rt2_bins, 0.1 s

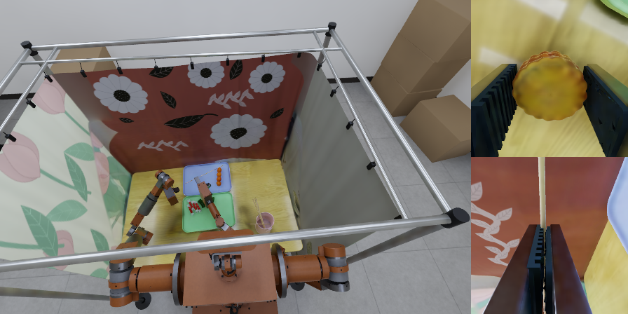R 532 178 142, 90 45 1, 0 2 -100, 1. L 470 336 37, -1 1 -100, -89 -45 0, 39. Camera -95 -21 1298, 55 -2 -83, -6 -100 -1

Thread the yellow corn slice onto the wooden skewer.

0 128 128 128 128 128 128 255 128 127 142 128 128 128 255
